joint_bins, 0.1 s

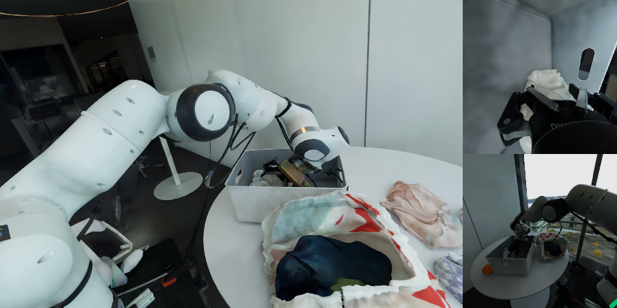R joints 16 61 -11 -69 55 94 -49, 604 279 57, -45 65 -61, -34 51 79, 87. Camera 188 -392 556, 36 85 -40, 87 -46 -20

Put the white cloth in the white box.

128 129 128 129 128 128 128 255
